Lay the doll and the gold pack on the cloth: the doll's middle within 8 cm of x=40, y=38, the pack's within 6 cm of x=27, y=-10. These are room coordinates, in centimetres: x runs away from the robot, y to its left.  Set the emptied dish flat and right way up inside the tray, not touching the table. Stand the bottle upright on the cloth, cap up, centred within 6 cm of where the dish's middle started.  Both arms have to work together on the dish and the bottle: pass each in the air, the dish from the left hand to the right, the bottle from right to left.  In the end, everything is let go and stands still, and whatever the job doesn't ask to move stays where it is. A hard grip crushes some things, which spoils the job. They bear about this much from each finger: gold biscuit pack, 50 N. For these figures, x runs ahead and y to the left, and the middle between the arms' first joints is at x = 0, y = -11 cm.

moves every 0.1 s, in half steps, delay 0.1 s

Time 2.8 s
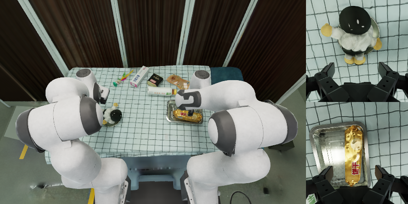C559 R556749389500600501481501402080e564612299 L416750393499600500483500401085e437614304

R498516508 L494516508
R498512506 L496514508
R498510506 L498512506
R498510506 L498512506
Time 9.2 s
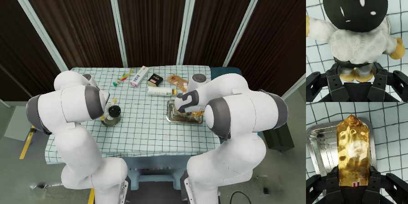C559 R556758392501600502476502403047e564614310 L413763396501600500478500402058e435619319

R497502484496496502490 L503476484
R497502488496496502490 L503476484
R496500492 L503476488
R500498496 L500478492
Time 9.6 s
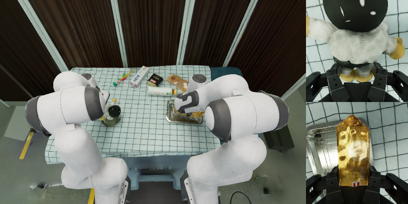C559 R555758390501600500477500403047e564614309 L413762395500600499479499402058e435618317

R502496500 L500484494
R504496500 L500492496
R504496500
R504498500 L500504500
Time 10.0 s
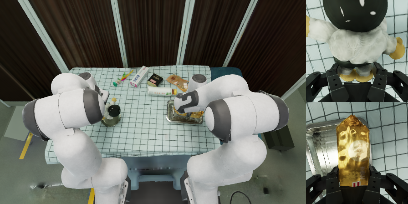C559 R555758390500600500478500402047e564613309 L414759394500600500480499402058e436616314

L500506502
L500506504
L498504504
L498504506
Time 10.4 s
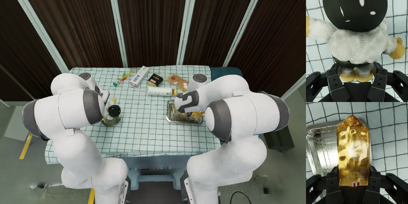C559 R555757390500600500478500403047e564613308 L414759394500600499480499402058e436616313

L498504506
L498504506
L498504506
L498504506
L498504506
L498502506
L498500506
L498500506
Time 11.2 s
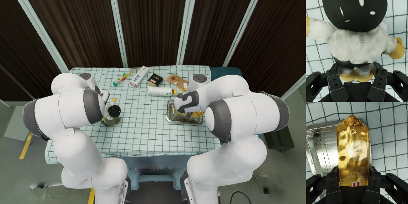C559 R555758390500600500478500403047e564613308 L414760394500600499480499402058e436617314

L500500504
hold
hold
hold
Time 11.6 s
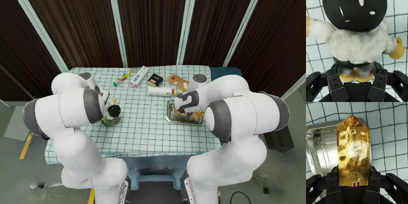C559 R555758390500600500478500403047e564613308 L413760394500600499480499402058e436617314

R475502487 L476500493502490500490
R449502471502498500490 L451502483502480500490
R426502456502496500490 L429502476502470500490
R436500463 L439502479502476500490
R430498460 L439504477502474498490
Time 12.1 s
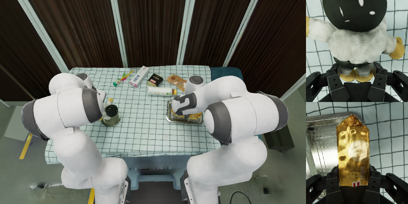C559 R550758386501600499481499402047e563613307 L407760393499600499488499401058e435617314

R428498460504502502490 L439504477502470498490
R418500456 L431504474502466498490
R436500467 L449504481502474498490
R432500464504502500490 L445504481502472498490
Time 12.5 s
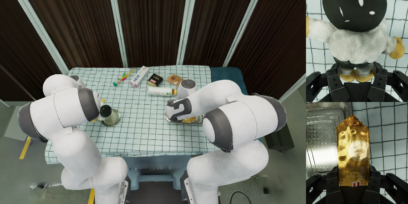C559 R540758380500600498483498402046e561613304 L397760389499600498501498400057e432617314

R430500462 L441504483504470498490
R418502456504502502490 L431504480504466498490
R434502465 L447504485502472498490
R432502462504502502490 L443504485502472500490
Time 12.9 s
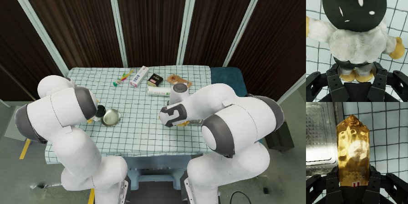C559 R530759374501600498484499401046e559612301 L388760385500600499514499401057e430617314

R430502460 L441504483502470498490
R418502456504502502490 L431506480502466498490
R434500467 L445504485502472498490
R432500462 L441504483502472498490
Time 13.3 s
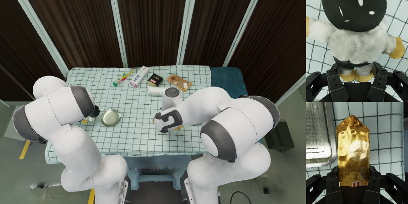C559 R520759368501600499486499401046e557612299 L379761382499600499527499404057e428618314

R428502462504502502490 L441504483502470498490
R418502456 L431506478502466498490
R434502465 L447504483502472498490
R430510464502502502490 L443512481500472498490
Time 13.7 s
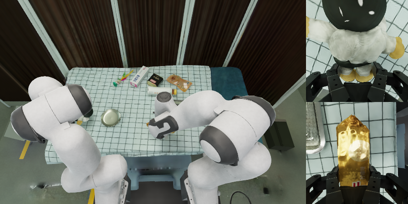C559 R511759362501600499488499401046e555612298 L370761379499600499540500408057e425619316

R426518464502502504490 L441518481500470498490
R432520468 L449518485500472496490
R441544477 L460538490500478496490
R455564488 L472554495500484496490
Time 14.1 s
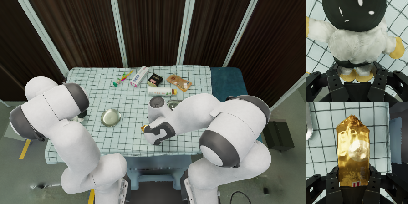C559 R503760356501600500488500401046e554613299 L361763376499600499551500414057e423621318

R468574496 L486562499502490498490
R474576499 L494562504
R478562503496504504490 L498550504
R480548507 L496534504
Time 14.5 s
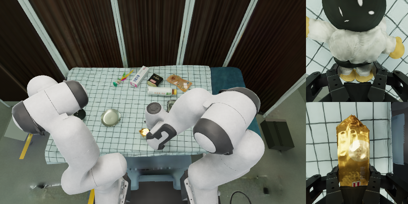C559 R501768354501600501489501401046e551615307 L359770375500600498556499417057e420624324

R478532507 L494518506
R478520505 L494506506
R478512503500502502529 L494500506504502498528
R478510503500502502529 L496498504504502498528
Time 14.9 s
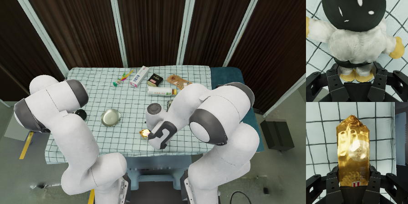C559 R501772355501600500489500401046e550617313 L359774375499600498557499418057e419626327

R480510503502502502529 L498500502504502498528
R482510503500504502521 L500500500504502498521
R486510501500502502511 L500502500504500498512
R492510500
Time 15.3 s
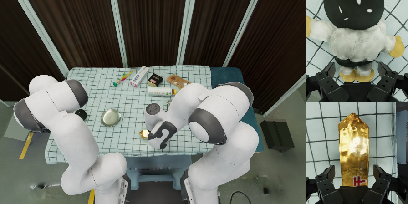C559 R499772355500600501488501401074e549617314 L359774376500600499556499417084e418626327

R496508500
R498504500
hold
hold
